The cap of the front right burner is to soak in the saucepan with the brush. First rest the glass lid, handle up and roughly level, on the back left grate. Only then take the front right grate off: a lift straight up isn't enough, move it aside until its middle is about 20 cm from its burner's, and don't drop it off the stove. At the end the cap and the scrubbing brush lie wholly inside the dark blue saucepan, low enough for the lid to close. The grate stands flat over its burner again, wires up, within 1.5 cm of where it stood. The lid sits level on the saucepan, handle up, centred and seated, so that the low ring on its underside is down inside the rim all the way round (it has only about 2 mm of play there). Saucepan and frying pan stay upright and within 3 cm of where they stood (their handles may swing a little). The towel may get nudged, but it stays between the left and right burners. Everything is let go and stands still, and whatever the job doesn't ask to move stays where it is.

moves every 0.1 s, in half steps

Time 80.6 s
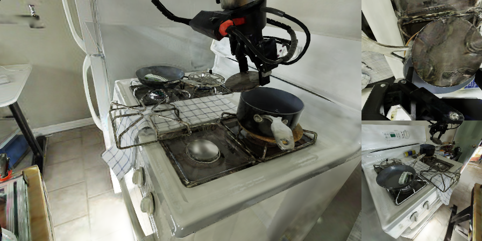C532 R546541360538592508477500597085e416458302

R621502543501500494490
R596500537
R584504534501500496490
R573508531
R567508530501498496490
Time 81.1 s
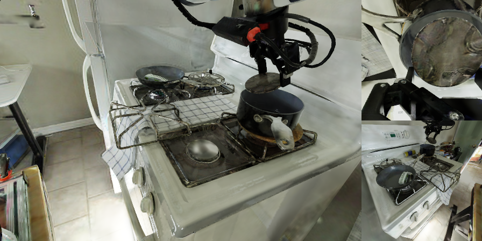C532 R560543364540591508478501597085e426463310

R561510529
R553508527
R541506526
R535506525
R529508525
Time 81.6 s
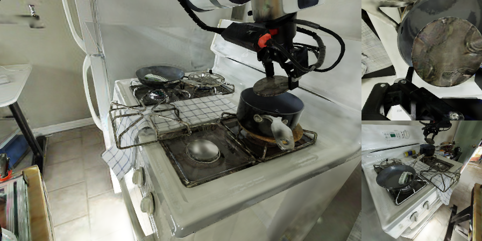C532 R565545365541591508478502597085e430465314

R528510523
R528512523
R528512523
R523508524
R519502523
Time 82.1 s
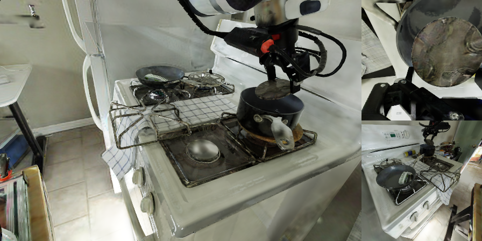C532 R567548365541591508478502597085e432467315

R517500523
R515496522
R513496522
R513498522
R512500519
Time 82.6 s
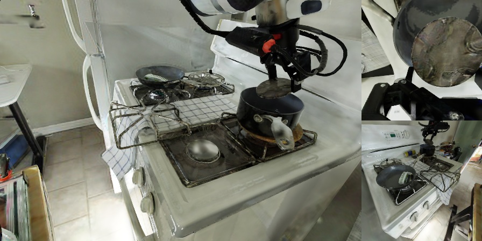C532 R569547367541591509477501597085e433467316

R507502514
R504502507
hold
R496498499
R495498497
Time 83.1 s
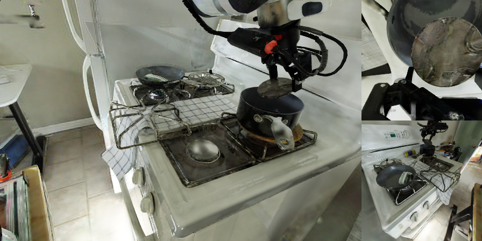C532 R570548368542590509477501597085e434469317

R493498496
R493498496
R493498496
R493498496
R495498497
R495498497
R497496497
R494518499
R492538498
